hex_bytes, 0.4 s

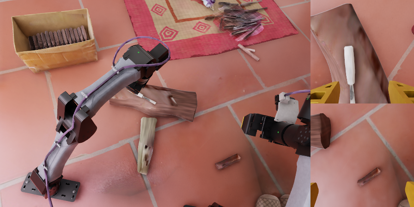R 394 542 209, 10 87 49, 98 0 -20, 93. L 0 690 439, -13 92 37, 49 -26 83, 48. Camera 865, 10 89 44, 99 -11 0

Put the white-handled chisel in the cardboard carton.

8008008008008008000008318388088128157AD7EB
